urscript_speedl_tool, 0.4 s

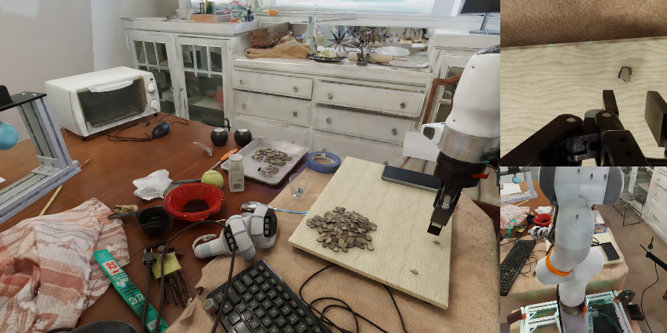R 384 417 464, 1 100 -1, -60 0 -80, 27. Camera 501, 0 51 86, 100 0 0

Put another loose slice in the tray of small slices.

speedl(in_tool([0.014, 0.003, 0.042, 0.00, 0.00, 0.00]), a=5)
rq_move(176)
